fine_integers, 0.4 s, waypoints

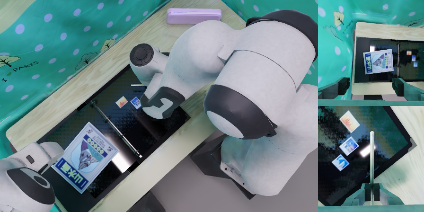R 386 -152 61, -7 -11 -99, 80 -60 1, 5. L 345 293 252, 1 -9 -100, 7 -99 9, 75. Camera 146 31 1056, 16 -14 -98, -64 -77 0
38557,-15213,6114,27452,13789,-1756,460,34455,29290,25210,30499,1089,45,7491

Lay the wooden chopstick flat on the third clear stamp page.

37788,-4833,5740,27461,13789,-1917,57,34455,29300,25216,30500,1087,44,7627
